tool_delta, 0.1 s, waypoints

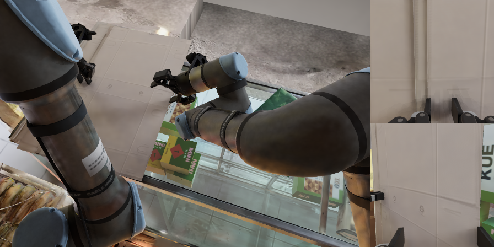R -87 767 582, -72 66 21, 64 75 -17, 88. L -365 785 656, 6 100 -1, 96 -6 -27, 29. Camera 811, 0 86 52, 100 0 0

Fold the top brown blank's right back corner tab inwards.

R500437498498500501500 L500500500500500500501
